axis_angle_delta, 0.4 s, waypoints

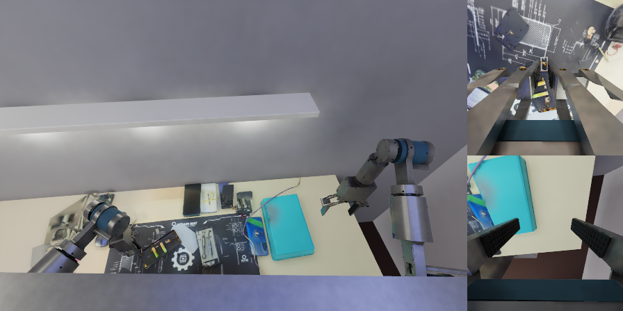R 414 -387 192, -1 -1 -100, 1 -100 1, 92. L 319 363 41, 0 0 -100, 93 36 0, 14. Base. Camera 55 0 958, 64 -1 -77, 1 -100 2

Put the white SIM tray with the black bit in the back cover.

right position: 0.0 0.0 0.0; rotation: -0.45 0.88 -0.13 0.1
left position: -0.3 -1.6 -0.1; rotation: -0.05 -0.74 0.67 0.1; gripper: 0.8
base: 0.0 0.0 0.0
